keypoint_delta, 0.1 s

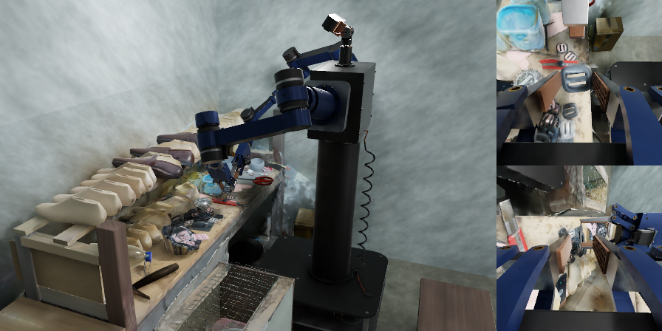R -69 754 1918, -32 53 -79, -20 -85 -49, 30. L -93 784 1859, 23 80 56, 93 0 -38, 45. Camera 911, 0 34 94, 100 0 0

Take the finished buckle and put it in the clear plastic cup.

R500502495499496498501504502 L500500500496500502504500498
